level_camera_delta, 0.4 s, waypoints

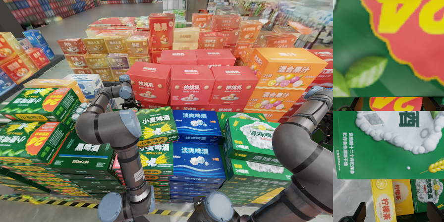R 838 674 430, -7 100 2, 21 0 98, 87. L -294 778 759, 2 99 -12, -98 0 -20, 87. Camera 1865, -2 71 71, 100 3 0

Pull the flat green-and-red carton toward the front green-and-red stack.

R500496500500500500501 L500501477498495499501
